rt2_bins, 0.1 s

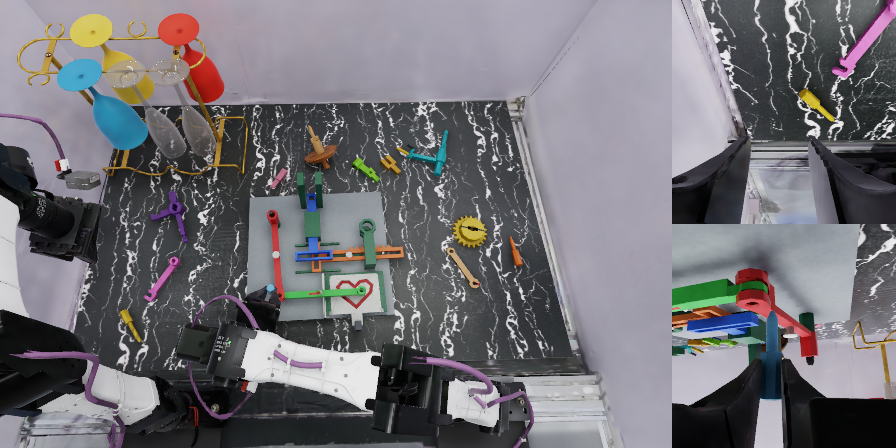R 212 119 97, 49 -5 -87, 24 97 8, 15. L 285 470 165, 8 6 -100, -9 -99 -7, 42. Camera 73 -3 839, 37 -2 -93, -2 -100 1

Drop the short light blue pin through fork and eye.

0 128 128 128 127 128 128 255 128 128 128 128 128 128 135
